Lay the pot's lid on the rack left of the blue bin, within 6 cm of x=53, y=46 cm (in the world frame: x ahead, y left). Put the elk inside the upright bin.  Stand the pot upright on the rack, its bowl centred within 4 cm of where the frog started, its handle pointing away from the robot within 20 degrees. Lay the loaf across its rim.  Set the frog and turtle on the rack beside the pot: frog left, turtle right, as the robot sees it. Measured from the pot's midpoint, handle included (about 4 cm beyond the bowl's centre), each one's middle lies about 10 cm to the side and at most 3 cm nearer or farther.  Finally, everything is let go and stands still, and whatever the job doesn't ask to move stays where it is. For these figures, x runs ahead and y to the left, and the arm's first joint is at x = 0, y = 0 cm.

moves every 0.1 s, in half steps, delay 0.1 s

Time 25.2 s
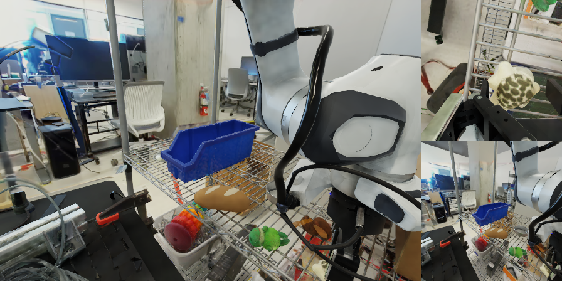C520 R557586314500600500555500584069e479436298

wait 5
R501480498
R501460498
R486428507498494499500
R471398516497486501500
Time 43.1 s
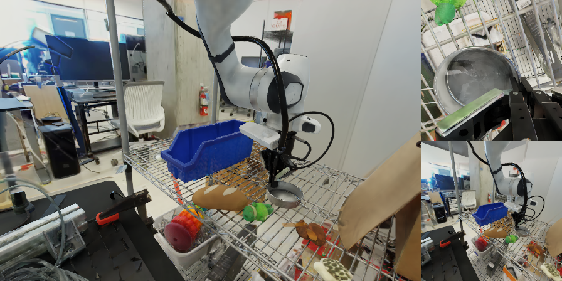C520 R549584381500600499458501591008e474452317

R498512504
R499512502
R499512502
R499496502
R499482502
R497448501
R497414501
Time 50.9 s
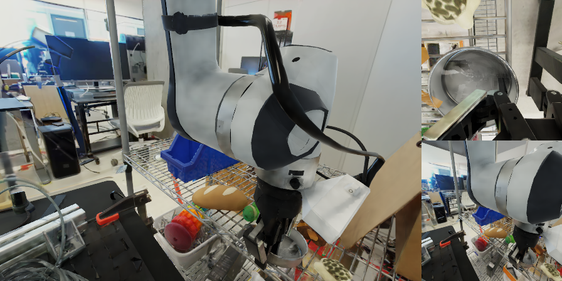C520 R528584320500600500427500431035e477425282

R498494499
R499494497
R499494497
R499494497
R498496499
R496498498
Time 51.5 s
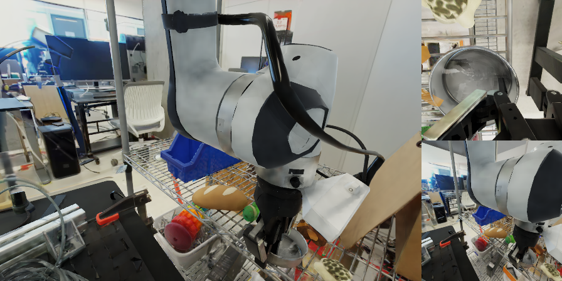C520 R529584320500600500427500431035e477425282

R496498498
R496500498
R496500498
R496500498
R496500498
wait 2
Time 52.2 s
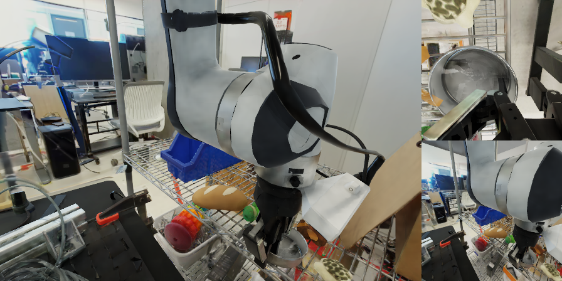C520 R528584320500600500427500432035e477425282

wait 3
R499484502
R499468502
R508442506
R517420511
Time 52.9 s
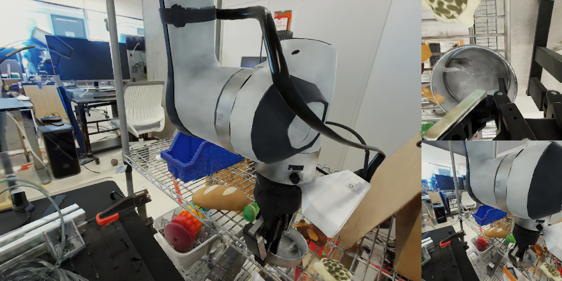C520 R529581320500600500427500432035e475422281

R550418530499508502524
R579426549499514502524
R609450572501516503520
R627474589503516503510
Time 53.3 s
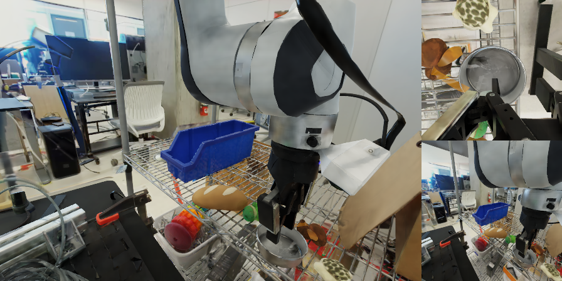C520 R538568324502600498424500435058e472419280

R621496588505512504500
R612516589504508506500
R585528575504506506500
R567532563504504506500
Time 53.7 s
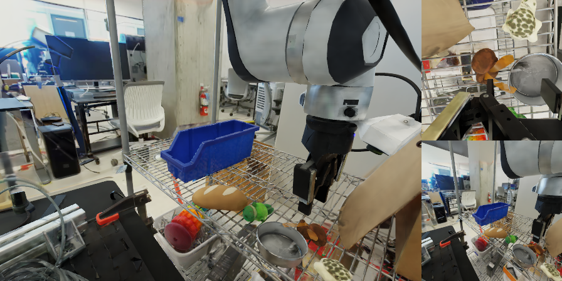C520 R554563333502600498422501438059e476424282

R542532548504502506500
R525528534504502506500
R514524528504502506500
R508520523504502506500
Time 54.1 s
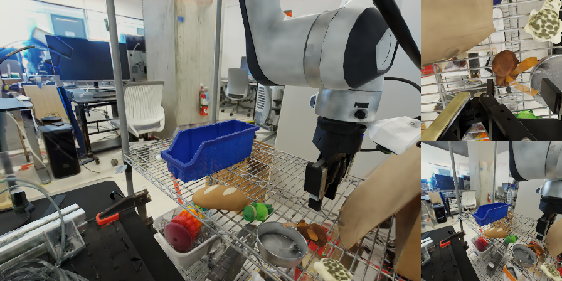C520 R558565336502600498421501438059e479428284

R505518524504502506500
R503518523504502506500
R503516519
R503514512
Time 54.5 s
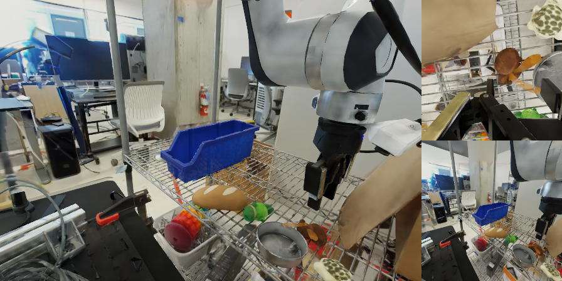C520 R558566338500600500420500440059e480430285

R505508504
R505502498
R502498494
R500496494
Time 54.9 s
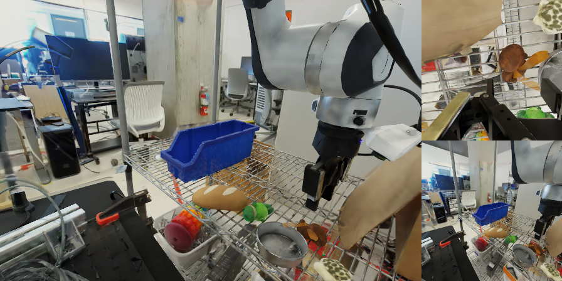C520 R559568339499600500420499439059e481432285

R497496497
R496496498
R496496498
R496496498
R497496497
R497496497
R497496497
R497496497
R496496498
R496498498
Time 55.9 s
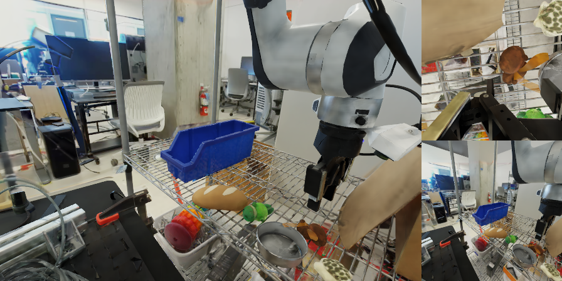C520 R559567339499600500421500439059e481431286

R494498498
R494500498
R496500498
hold
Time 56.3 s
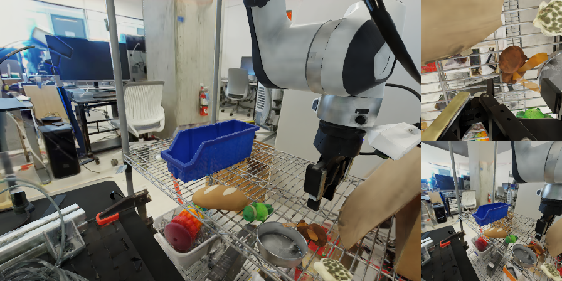C520 R559567339499600500421499439059e481431285

hold
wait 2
R502518496499478493500
R501538492494456489500
R507562488489422480500
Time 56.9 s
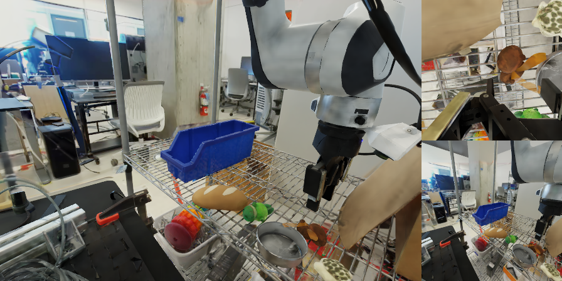C520 R558568338500600499426500433059e481431286

R512584488482398475500
R514596493487420479500
R515602500494452489500
R517586505499476493500
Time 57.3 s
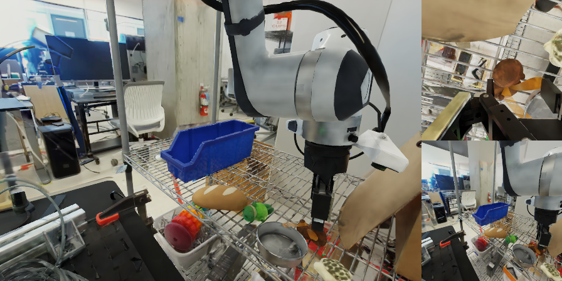C520 R558579335510599494457499410059e482435288

R525568508500486494500
R528544512500490494500
R526528515502492494500
R525520517502494494460
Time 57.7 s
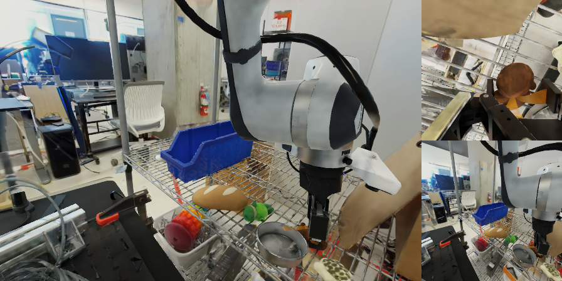C520 R558585334510599494460498408059e485439289

R523516516502494494460
R522516516502494494460
R520518515502494496460
R514518513502496496460
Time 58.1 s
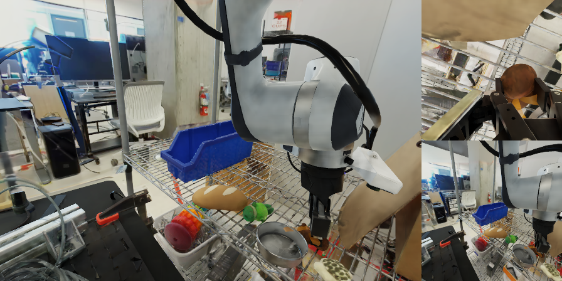C520 R559585334511599494461499408041e485439289

R511516509501498498460
R506510507501500498460
R500510504
R497510503
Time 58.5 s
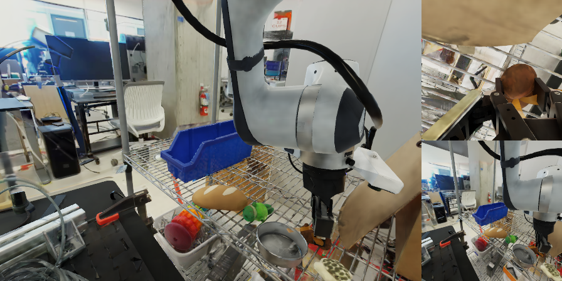C520 R561586335513599494463500407041e486441290

R495510502
R495510502
R496496500
R497482501
R496448500
R496414500
R485376500
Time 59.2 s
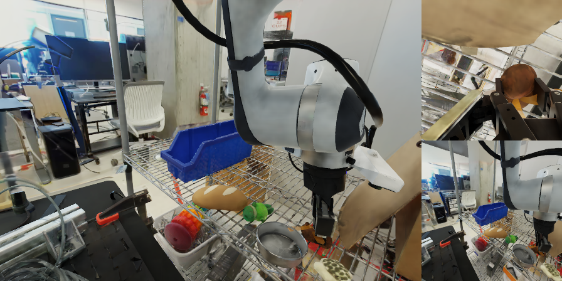C520 R562585336514599495463500407040e485440289

R471348496
R456348492500504506490
R445360487499502508490
R442390482499502508490
